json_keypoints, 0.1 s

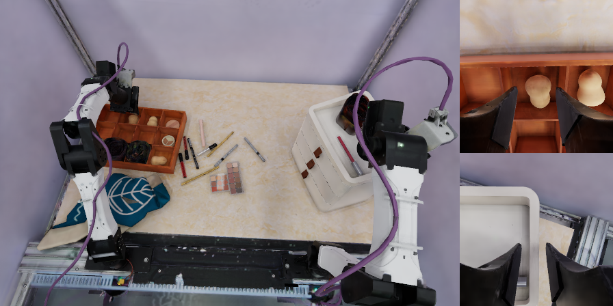R 214 -443 309, 25 -78 -58, -95 -31 1, 32. L 543 377 67, 50 -6 -86, -9 -100 1, 49. Camera -107 -40 894, 50 1 -87, 4 -100 1
{"right": {"points": [183.1, -349.9, 378.2, 238.3, -434.9, 309.0, 188.9, -451.3, 309.2]}, "left": {"points": [482.8, 383.4, 170.6, 539.9, 342.2, 67.5, 546.4, 410.8, 66.7]}}

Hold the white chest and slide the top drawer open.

{"right": {"points": [183.0, -349.8, 378.3, 238.1, -435.0, 309.2, 188.9, -451.3, 309.5]}, "left": {"points": [458.4, 340.7, 230.0, 526.1, 294.2, 136.0, 537.6, 362.2, 135.9]}}
